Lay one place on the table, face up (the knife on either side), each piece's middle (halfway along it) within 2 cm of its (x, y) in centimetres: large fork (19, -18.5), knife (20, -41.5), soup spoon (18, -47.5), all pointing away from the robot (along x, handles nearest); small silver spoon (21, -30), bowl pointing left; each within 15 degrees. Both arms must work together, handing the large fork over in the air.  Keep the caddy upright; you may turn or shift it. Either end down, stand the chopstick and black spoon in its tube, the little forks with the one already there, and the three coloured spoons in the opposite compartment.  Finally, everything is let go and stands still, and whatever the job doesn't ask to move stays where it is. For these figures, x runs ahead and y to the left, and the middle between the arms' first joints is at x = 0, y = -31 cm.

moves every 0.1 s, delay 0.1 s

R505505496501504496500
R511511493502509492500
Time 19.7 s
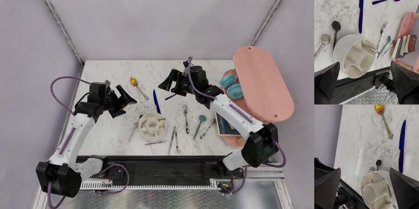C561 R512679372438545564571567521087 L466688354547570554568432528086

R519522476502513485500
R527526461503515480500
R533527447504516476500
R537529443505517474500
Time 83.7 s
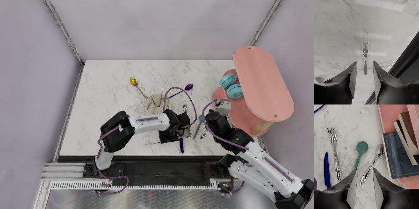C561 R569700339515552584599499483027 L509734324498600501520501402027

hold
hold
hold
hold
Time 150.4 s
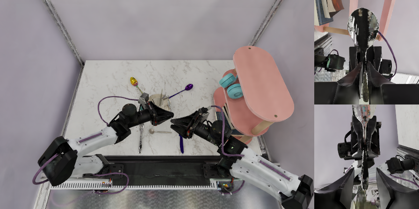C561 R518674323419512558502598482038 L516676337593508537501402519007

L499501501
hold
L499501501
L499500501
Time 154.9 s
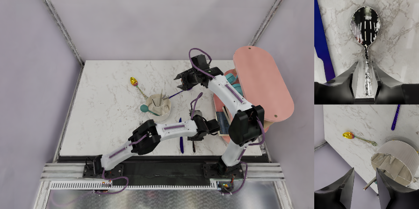C561 R528690390471580553541561432038 L552738332500593536600499502022

L491493498498500504500
L486485496497500506500
L485472495497500506500
L491459497498499503500
L496442503501497496500
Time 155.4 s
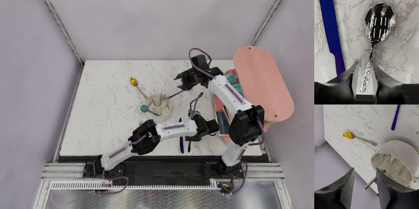C561 R528690390471580553541561432038 L547737331493594534600507501022

L496432508503494492500
L477427514504490491500
L464416519506486489500
L452414532507483488500
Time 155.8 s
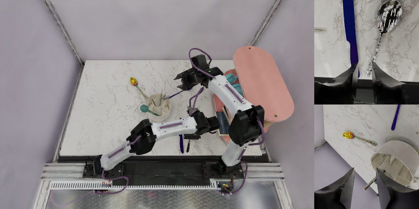C561 R528690390471580553541561432038 L542726330490594533600510502022

L444419543507481489500
L444434553505483491500
L443448557503486494500
L445458560501489495500
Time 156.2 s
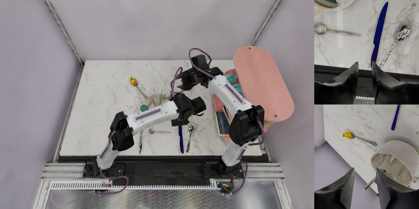C561 R528690390471580553541561432038 L524704341492593535598502518022

L446462560499492495500
L449466561499493492500
L453466562500493489500
L457474565501492487500
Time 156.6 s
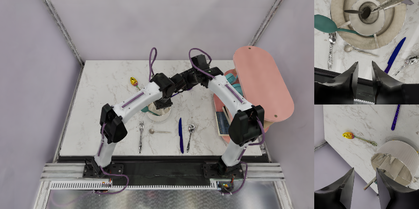C561 R528690390471580553541560432038 L504698360485594530595505531022

L461481568502491486500
L468497572503491485500
L475515577503492485500
L481532577504493486500
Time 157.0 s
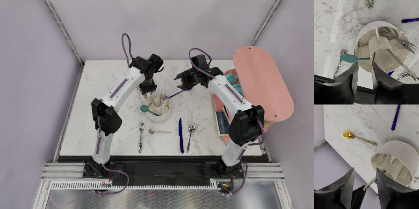C561 R528690390470580553541561432038 L486696380488596527590499544022

L486536580506494486500
L487538577508494485505
L487536577509494485505
L486535570510494486500
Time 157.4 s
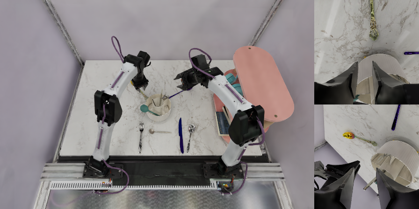C561 R528690390470579553541561432038 L476713397491597521585497552024

L486532567510495487500
L490526557510496488500
L494520551511497489500
L500510541511498490500
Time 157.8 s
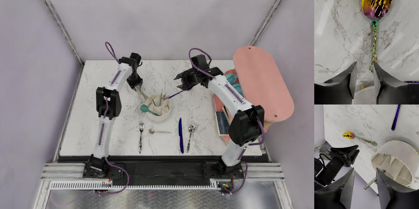C561 R528690390470579553541561432038 L467729410495598519581493558026

L504503534511499491500
L507495529511499492500
L507490526511499493500
L506490523510499494500
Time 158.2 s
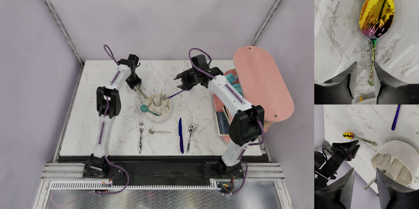C561 R528690390470579553541561432038 L466734414497598521580490559026

L505490520508499494500
L504491518508499494500
L504490517507499494500
L503491516507499495500
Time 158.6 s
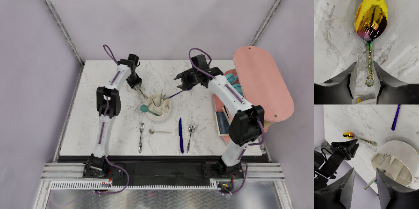C561 R528690390470579553541561432038 L467734416499597524580487559026

L502491512505499497500
L502492509504500498500
L503493505
L502494504
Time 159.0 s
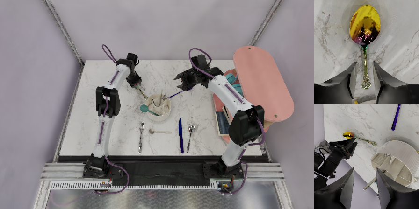C561 R528690390470579553541561432038 L467733419502596527579482558026

L501496502
L501497501
hold
hold
